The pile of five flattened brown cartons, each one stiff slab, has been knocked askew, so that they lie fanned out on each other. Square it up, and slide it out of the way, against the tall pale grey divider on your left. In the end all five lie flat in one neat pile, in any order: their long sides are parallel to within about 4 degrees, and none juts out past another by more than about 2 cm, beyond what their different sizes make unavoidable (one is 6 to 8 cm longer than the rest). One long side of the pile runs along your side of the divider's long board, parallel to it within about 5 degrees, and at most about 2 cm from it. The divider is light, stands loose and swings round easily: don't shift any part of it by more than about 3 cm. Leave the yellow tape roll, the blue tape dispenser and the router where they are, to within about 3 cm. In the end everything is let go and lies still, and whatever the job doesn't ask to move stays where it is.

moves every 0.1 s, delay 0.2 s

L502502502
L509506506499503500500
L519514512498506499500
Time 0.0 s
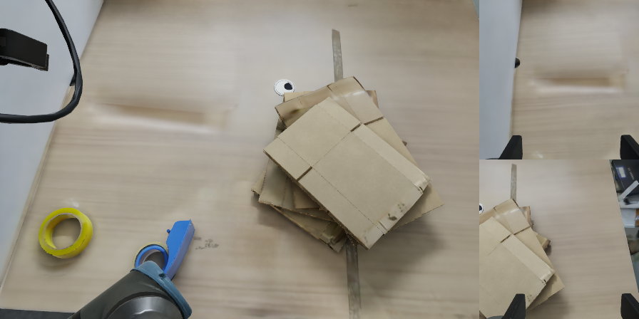C564 R604597308507589545599500485087 L422591333503587548599503488088

L531522518497509499500
L543529522497511499500
L556535523497513499500
L569541521496515499500
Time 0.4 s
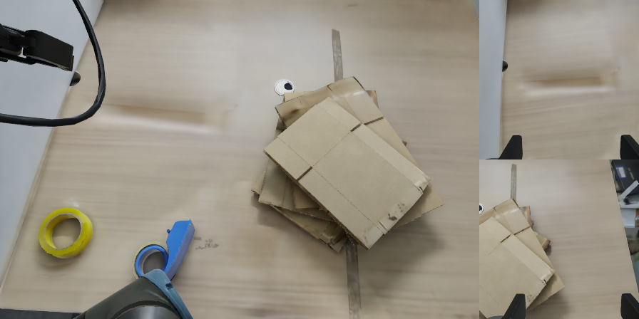C564 R604597308507589545599500485087 L432597339509589545598502478088

L581547516496516500500
L591551508495517500500
L598553497496518501500
L601555485496518501500
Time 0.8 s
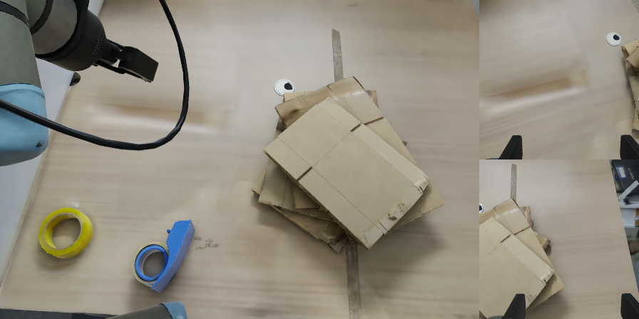C564 R604597308507589545599500485087 L456611344516590539592500461088

L601555473497518502500
L597554462497517502500
L589551454497516502500
L578547449498514502500
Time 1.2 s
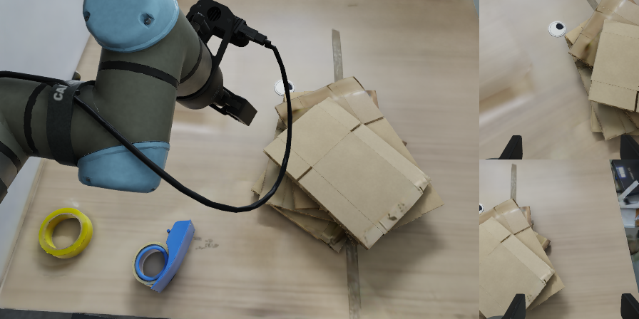C564 R604597308507589545599500485087 L497633336523593530579499439088

L565542449498512502500
L551534454499510502500
L536526463499508501500
L521516476500505501500
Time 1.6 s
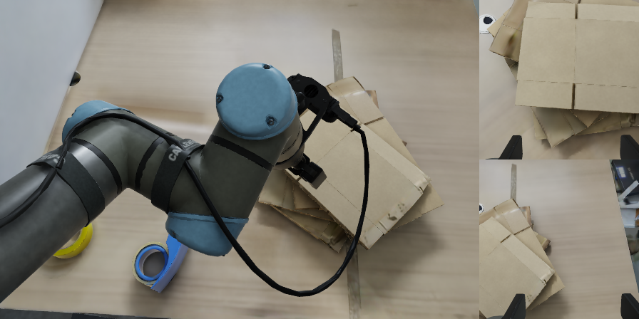C564 R604597308507589545599500485087 L520647319525594524570500428088

L509508489
L502502498
hold
hold
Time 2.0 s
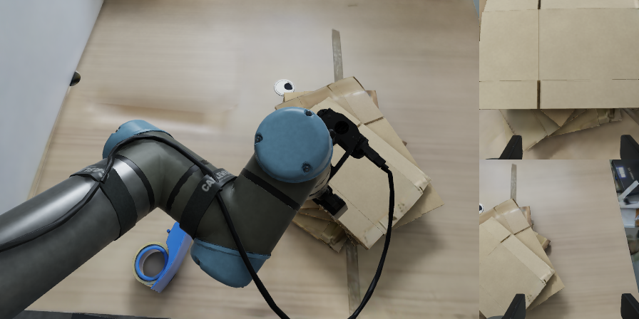C564 R604597308507589545599500485087 L527653311526594522565500424088

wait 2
R499501502499498499500
R498502504498495498500
R497503506498493497500
R495503508497491497500
R494504510496488496500
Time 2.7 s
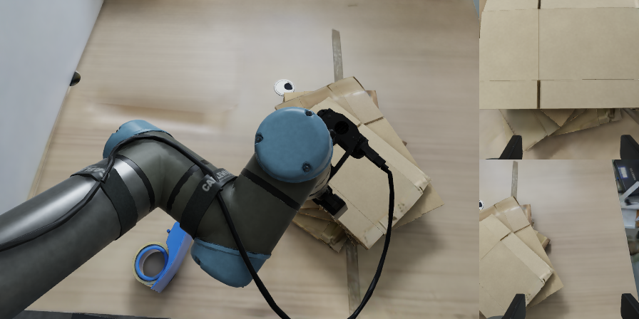C564 R604597309507590544599498490087 L527653311526594522565500424088

R493505512495485496500
R493507513495484495500
R493508515495483495500
R491510517494480494500
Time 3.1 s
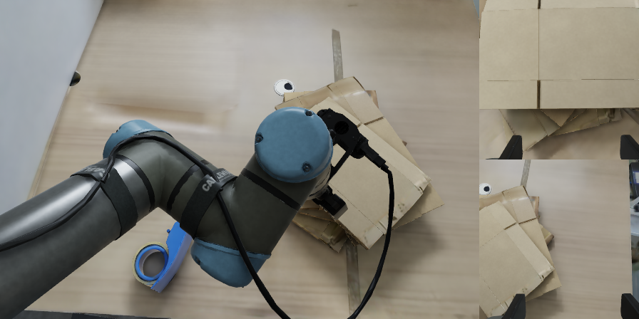C564 R602599312505591540600493504087 L527653311526594522565500424088

R490511518494478495500
R490512518493477495500
R490513519493476495500
R490514520493475495500
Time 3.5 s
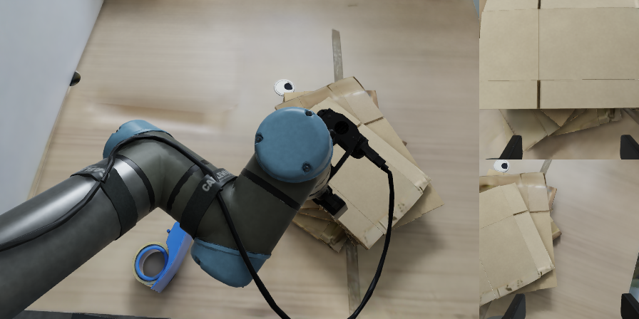C564 R599604319501594533593488534087 L527653311526594522565500424088

R489516521493473496500
R489517522493473497500
R489519522493472497500
R490520522494472498500
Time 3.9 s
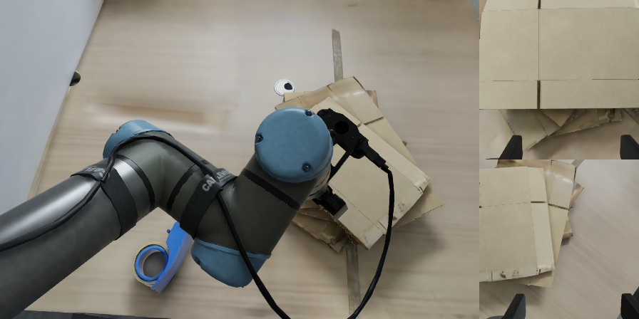C564 R595609326497597525579487560087 L527653311526594522565500424088

R490521522494471499500
R489522522494470500500
R489523522494470500500
R490524521495471501500
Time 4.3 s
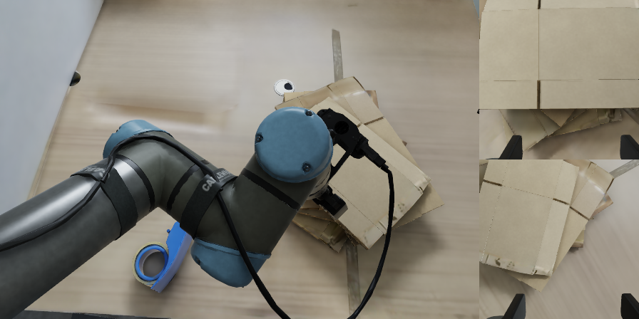C564 R592616334492599515552492585087 L527653311526594522565500424088

R491525520495472502500
R491526519495472503500
R491526519496472503500
R491526518496473504500
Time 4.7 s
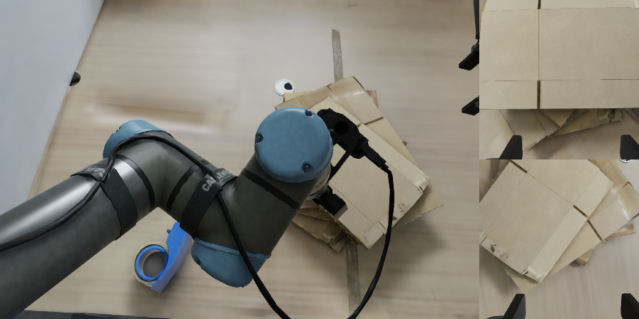C564 R588626342486599502513499599087 L527653311526594522565500424088

R492526517497474505500
R492525516497476505500
R493525515497477505500
R493524514498478505500
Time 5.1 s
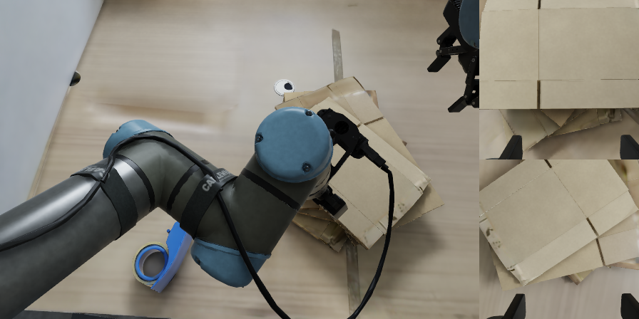C564 R585636348481598493479503598087 L527653311526594522565500424088

R495523513498479506500
R495522511498481506500
R496520511498483505500
R496518509499486505500
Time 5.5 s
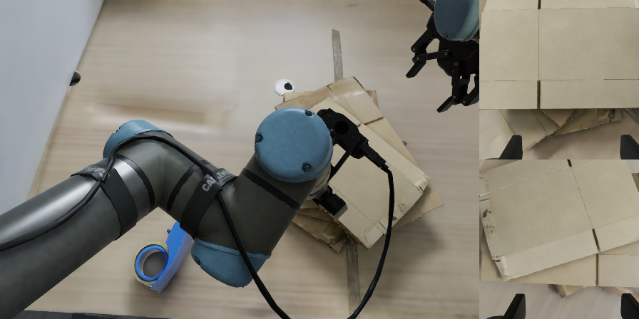C564 R583644353478596485457504590087 L527653311526594522565500424088

R497516508500488504500
R497513506500489504500
R497511505499491503500
R498508504499494503500
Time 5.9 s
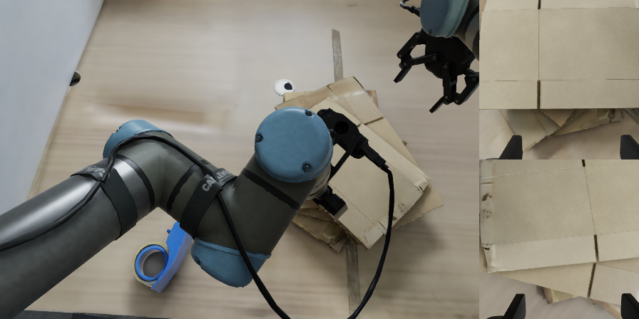C564 R582651356475595480440501580087 L527653311526594522565500424088

R499505502500497501500
R500502501
hold
hold
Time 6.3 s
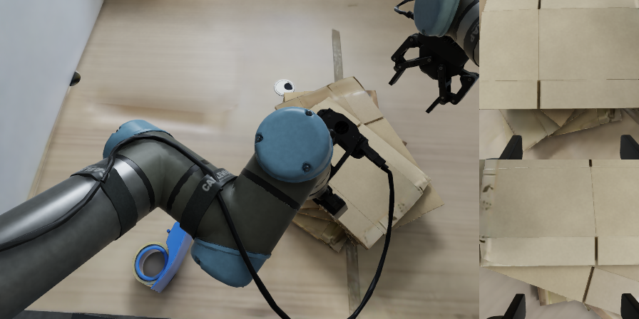C564 R581653357474594478435500576087 L527653311526594522565500424088

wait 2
R499505500 L501506500
R498511499 L501512501
R498516498 L501517500499500501500
R498518498500500499500 L501517500
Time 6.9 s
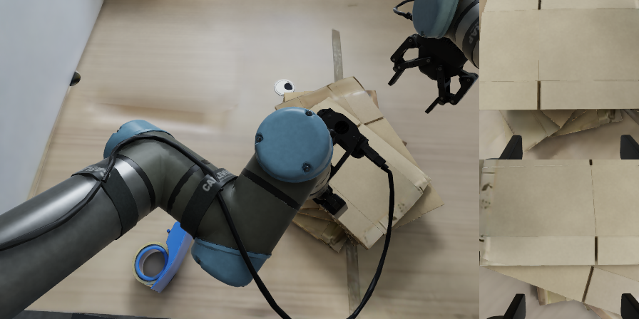C564 R581654357474594478435500576087 L527654311526594523565500424088

R498518499501500498500 L501517500498500502500
R498518499 L501518500
R499516498 L501515500
R499515498 L501515500
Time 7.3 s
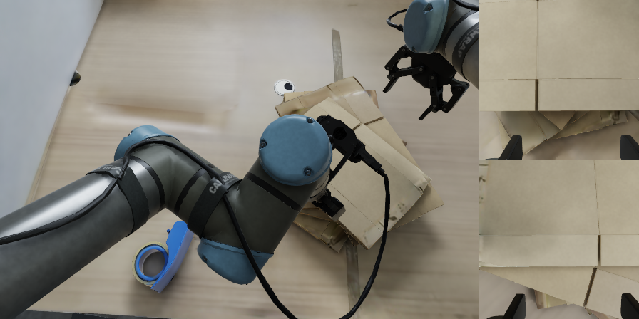C564 R580660356476595479435500576087 L528659312524595521565500424088

R498516498501500499500 L501516499499500501500
R498518498 L501518499
R498518498 L501517500498500502500
R499517499501500499500 L501517500
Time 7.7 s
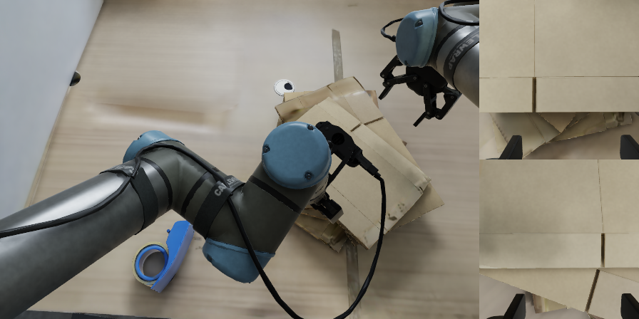C564 R580665356476595480435500576087 L528665312524595521565500424088

R498518498 L501517500
R499516498 L501515500
R498515498500500499500 L501515500499500501500
R498516498 L501516500
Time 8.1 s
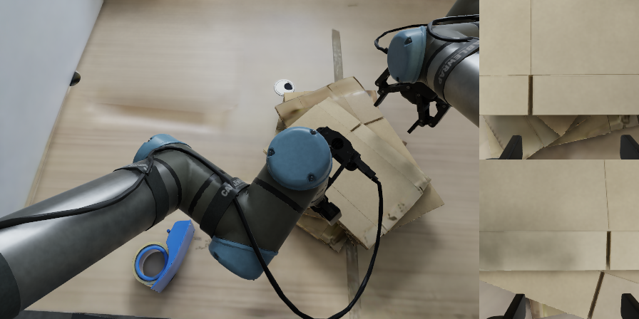C564 R579671355478596481435499576087 L529671313522596519565500424088

R498518498501500498500 L501517500499500502500
R499518498 L501517500
R499518498 L501517499499500502500
R498518498500500499500 L501517500
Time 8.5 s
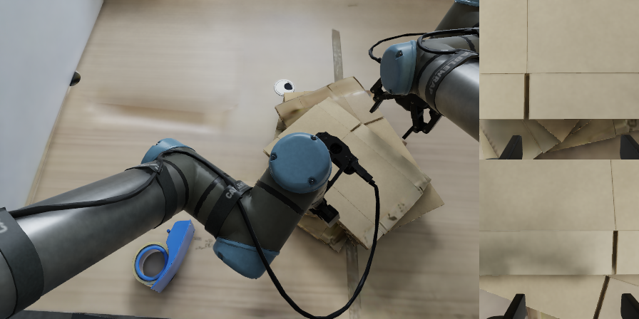C564 R578676355479596482435500576087 L529676313521596519566500424088

R498516498 L501515500498500501500
R498512498 L501511501
R499509498 L502508500
R495506495 L505505504
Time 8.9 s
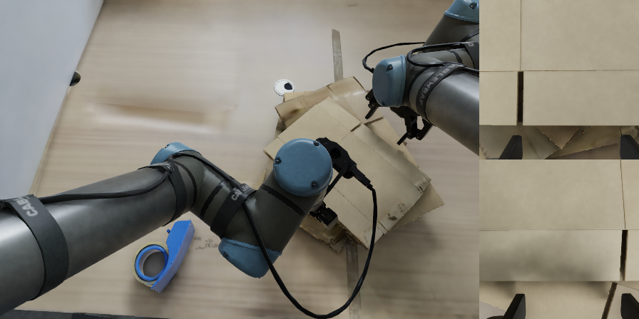C564 R578682354480597483435500576087 L529682313520597517566500425088

R492503492 L509502507
R492501493 L507498506
R496499497 L504496501
R498496498 L501491500
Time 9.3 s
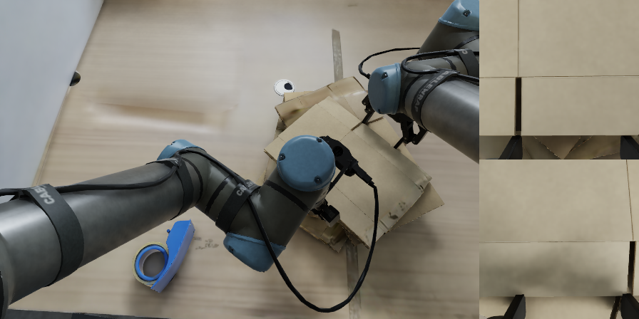C564 R576683353481597483435500576087 L532684315519597517566500425088

R499491498 L502487501
R504492499500503500500 L502489507501504500500
R508496500500507500500 L503494513501507500500
R512500501500509500500 L503498517501509499500
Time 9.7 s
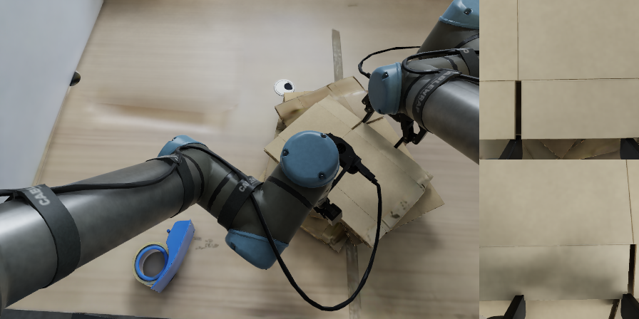C564 R576682352481597483435500576087 L532681315519597516565500424088

R511500500499508500500 L503499515500508499500
R509500499499507501500 L503499514500507499500
R508500499499507501500 L503499512500507500500
R507500500500506501500 L503499511500506500500
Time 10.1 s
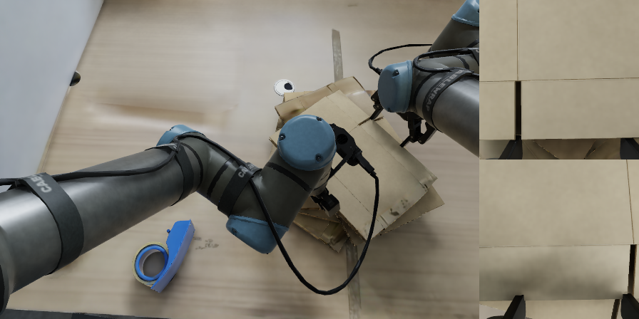C564 R580681353480597485442500582087 L532680320521597515557500418088

R506500500500506500500 L503499510500506500500
R505500499500505500500 L503499510500505499500
R505501499499505500500 L503499509500505499500
R503501499499503501500 L503498506500503499500
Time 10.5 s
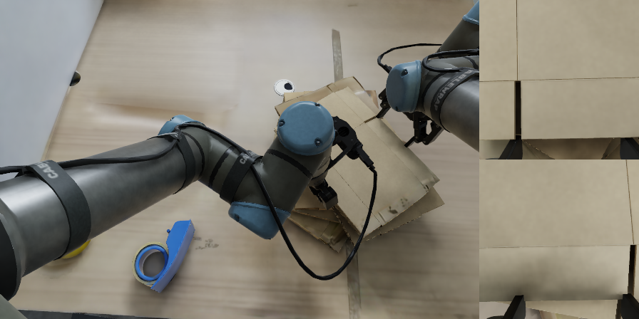C564 R583681353478597487450500587087 L533681325522597513550500414088

R503501499499503501500 L503498506501503500500
R502501499500503501500 L502499505501503500500
R502501499500503500500 L502499507501503500500
R501501499500503500500 L502499506500503499500
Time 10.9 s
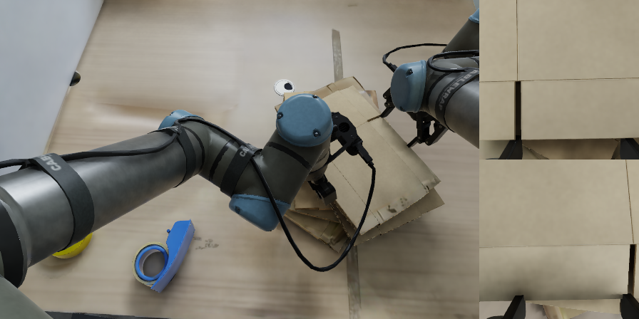C564 R585681353478597488453500588087 L534681327522597512547500412088

R502500499 L503499505
R502500498499502501500 L503498504500503499500
R502500499499502501500 L503499504
L502499504
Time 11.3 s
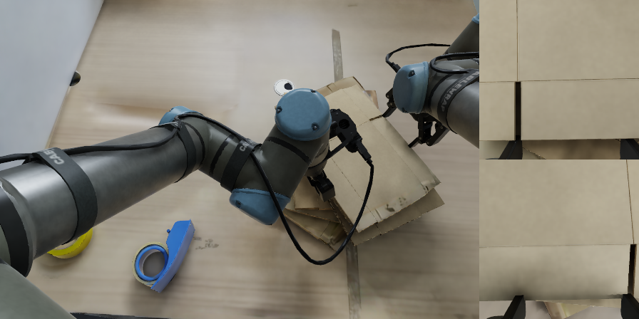C564 R586681353478597489456500590087 L534681328523597511544500410088

R500500500500502500500 L502499504500502500500
R500501499 L502498503
R501501499500502500500 L502499503
R501500499 L503499503500501499500
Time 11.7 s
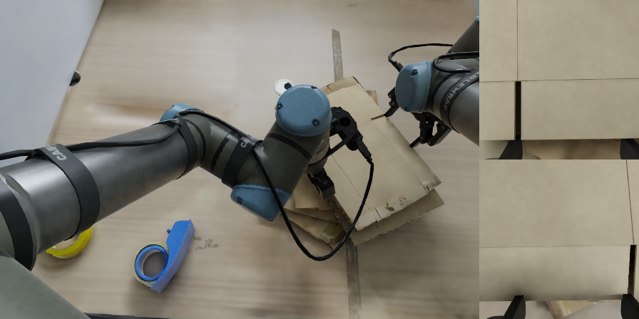C564 R586681353477597489458500591087 L534681329523597511542500409088

R501500499499502501500 L503499503500502499500
R501500499 L503499503
R500500499499502501500 L502499503500502500500
R500501499 L502499503
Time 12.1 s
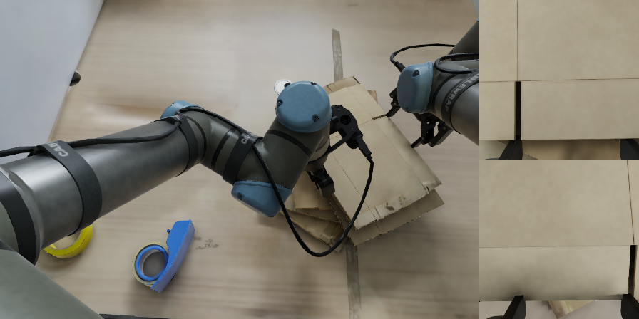C564 R587681353477597490459500591087 L534681330523597510541500409088

R500501499500502500500 L502499503500502500500
R501501499 L502499503
L502499502
L502498501
